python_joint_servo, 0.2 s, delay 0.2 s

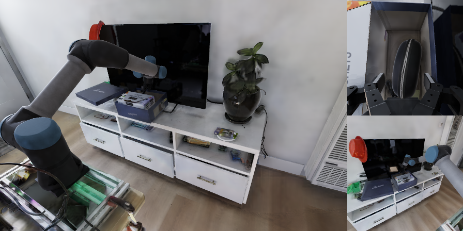R joints -180 -29 57 -122 -70 -92, 835 215 136, 7 34 -94, 100 2 9, 67. Camera -180 -632 698, 73 44 -52, 48 -87 -6
arm.servo_j([-3.146, -0.514, 1.001, -2.133, -1.217, -1.601])
arm.gripper.move(0.067)

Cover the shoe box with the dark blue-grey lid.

arm.servo_j([-3.142, -0.618, 1.035, -2.068, -1.229, -1.595])
